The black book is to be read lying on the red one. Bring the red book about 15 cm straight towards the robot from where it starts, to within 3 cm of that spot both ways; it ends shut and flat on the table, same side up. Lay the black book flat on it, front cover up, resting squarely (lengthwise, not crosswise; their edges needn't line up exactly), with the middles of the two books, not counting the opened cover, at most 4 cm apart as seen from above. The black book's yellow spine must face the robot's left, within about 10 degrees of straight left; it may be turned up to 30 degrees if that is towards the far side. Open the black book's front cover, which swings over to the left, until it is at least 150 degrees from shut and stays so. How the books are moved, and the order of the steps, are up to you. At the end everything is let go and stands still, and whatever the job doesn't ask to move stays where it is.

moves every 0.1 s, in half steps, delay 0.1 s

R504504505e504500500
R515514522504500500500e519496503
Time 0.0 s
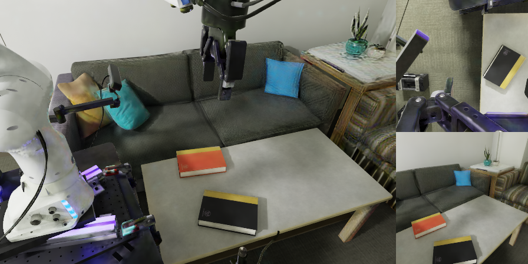C538 R508560357492599488472509595088e395486353

R533530545510500503500e542494507
R549546569512500504500e566490515
R560558586515502505500e586492522
R566572605517504506500e596496531
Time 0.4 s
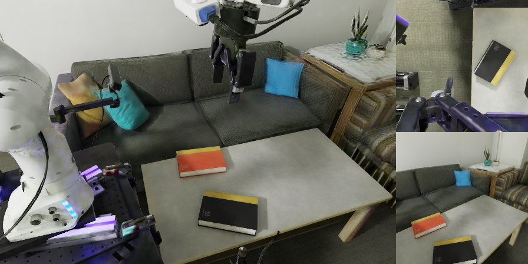C538 R515568367490599495471502596088e404485355

R570588616518506508500e608504539
R572604626516510509500e620512551
R569620634516512509500e621524566
R563632636514514507500e617538576
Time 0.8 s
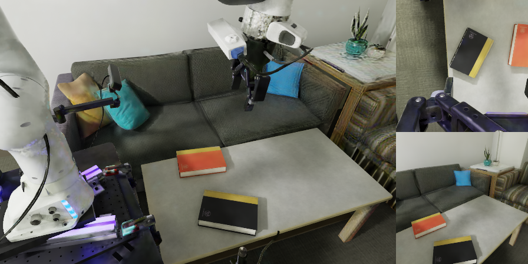C538 R528588392484599507477489597088e425487364

R556646635511518506500e612552587
R549658629506520504500e601566602
R538672618503520503500e590580606
R528678598500520500500e578592609
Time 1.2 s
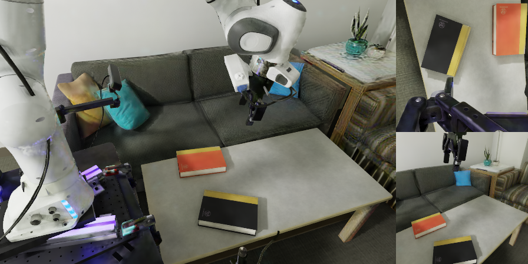C538 R538620419482597516490482598088e447498382

R518682588495522498500e559602610
R507680571491522495500e541608609
R500674549491520493500e527614601
R495664532490518491500e514614589
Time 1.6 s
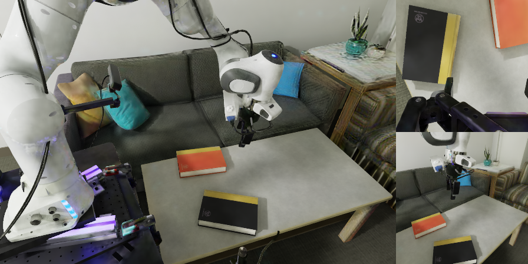C538 R539658435485598514505487599088e458519404

R492652518487516490500e501612579
R490636506487514488500e492606568
R490618496487512488500e486596557
R492596490489510489500e485582543
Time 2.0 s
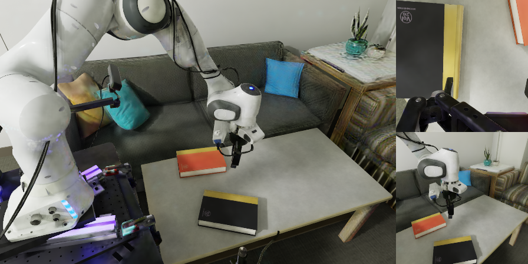C538 R536689437494600506515495599088e459541419

R494574490492506490500e485566532
R496550491495504493500e487548520
R498526494e492526512
R503506501e497508503
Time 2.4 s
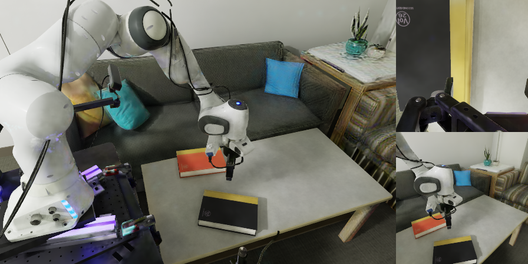C538 R534704435499600500519500598088e456553426

R504498500
R501498502
R501500502
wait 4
R497520503499502498480
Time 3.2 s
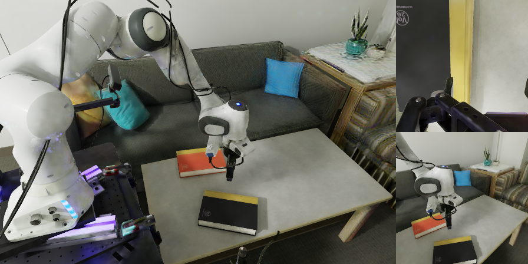C538 R535704435499600500519500598088e456555426

R494538507499502498480
R492554507499500498464
R495552509500500500474
R497546510500500500465
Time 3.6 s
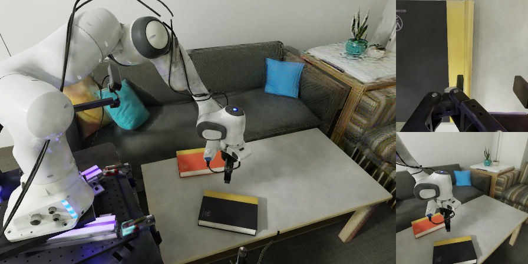C538 R533711436500600500520500598060e456561427

R497544510500500500474
R494552507499502498464
R496556506499502498475
R498562505500500500474
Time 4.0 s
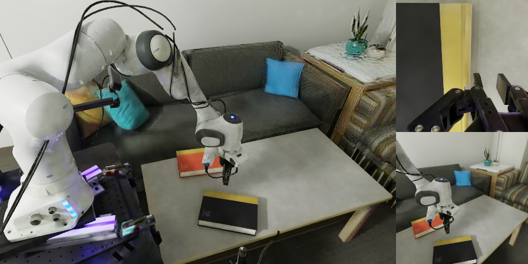C538 R532721437500600500520501598021e457569426

R500566504500500500484
R501564502502500499493
R502562499
R500540483
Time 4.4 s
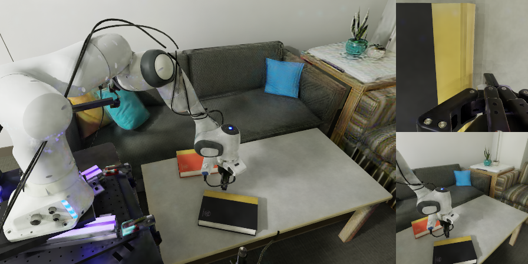C538 R531734438499600500520500598000e458580424

R499520466
R495502448
R491500435
R490500426e533474476
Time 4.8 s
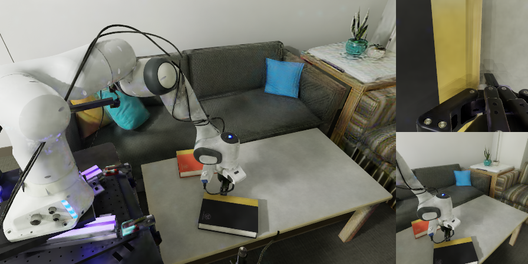C538 R530738431500600501520499598000e461583421

R490500431e535476473
R491498435
R490498431
R488500432
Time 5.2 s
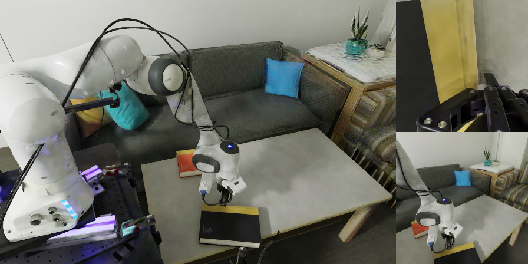C538 R529738418500600501520499598000e467579416

R488500432
R491498445
R495498455
R496482491
